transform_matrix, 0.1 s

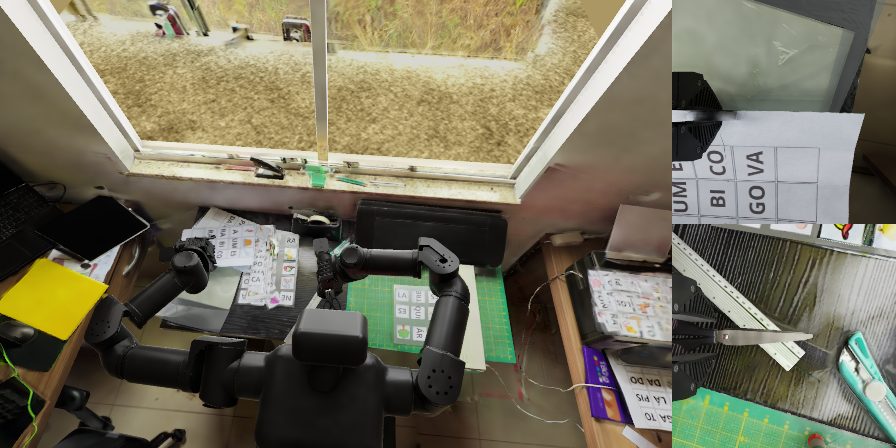R 337 21 57, -1 0 -100, 26 -97 0, 31. L 409 469 66, 13 1 -99, 98 16 13, 9. Camera -91 -24 1310, 50 3 -87, 8 -100 1
right matrix: 0.966 0.257 -0.006 0.337 0.257 -0.966 -0.003 0.021 -0.006 0.002 -1.000 0.057; gripper: 0.031
left matrix: -0.165 0.978 0.129 0.409 0.986 0.165 0.009 0.469 -0.012 0.128 -0.992 0.066; gripper: 0.009

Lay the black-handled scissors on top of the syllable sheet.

right matrix: 0.966 0.260 0.010 0.338 0.260 -0.966 0.012 0.012 0.013 -0.009 -1.000 0.087; gripper: 0.000
left matrix: -0.075 0.975 0.210 0.406 0.997 0.072 0.020 0.454 0.004 0.210 -0.978 0.095; gripper: 0.000
